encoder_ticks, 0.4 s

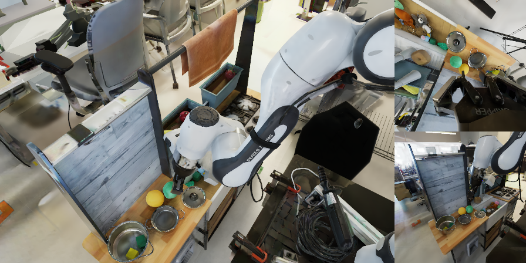R joints -21 39 27 -121 -44 167 10, 603 131 174, 22 14 -97, -51 86 1, 45. Camera 272 441 933, 41 -53 -74, -79 -61 0
1806,2495,2358,676,1547,3946,2163,45

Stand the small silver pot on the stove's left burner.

1927,2545,2311,737,1532,3913,2242,45
